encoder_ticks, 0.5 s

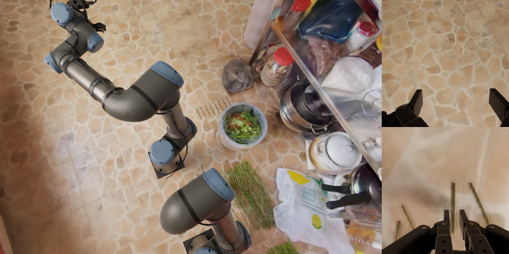R joints 9 -123 -155 8 90 181, 86 48 34, 0 0 -100, -99 -13 0, 16. L joints 26 -100 -90 -58 69 40, -77 930 490, 17 47 -87, 94 -33 0, 87. Camera 43 9 1406, 12 28 -95, 91 -41 0
2152,646,285,2141,3070,4106,16,2342,908,1025,1390,2838,2502,87

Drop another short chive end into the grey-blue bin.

2155,611,287,2173,3070,4109,16,2342,908,1025,1390,2838,2502,87
